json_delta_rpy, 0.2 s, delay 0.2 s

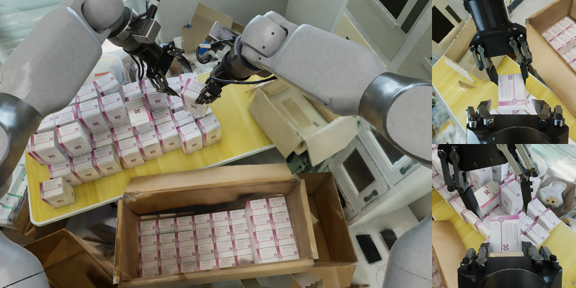R 646 21 267, 22 45 -87, 90 -43 0, 50. L 660 61 301, 2 -49 -87, -86 44 -27, 72. Camera 119 8 997, 46 -2 -89, -5 -100 0

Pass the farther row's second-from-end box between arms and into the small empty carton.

{"right": {"grip": 0.43}, "left": {"position": {"x": 1.1, "y": 55.0, "z": 12.0}, "rotation": {"roll": -3.0, "pitch": 2.6, "yaw": 11.0}}}
